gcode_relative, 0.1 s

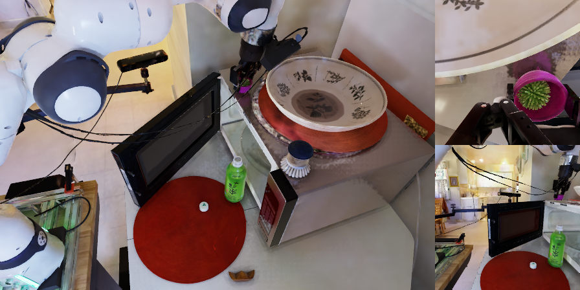R 679 281 334, -10 15 -98, -85 -53 0, 57. Camera 414 -394 851, 17 64 -74, 97 -26 0

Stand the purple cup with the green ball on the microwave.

G91 G1 X0.0 Y0.0 Z0.0 A0.0 B0.0 C0.0 S80.6
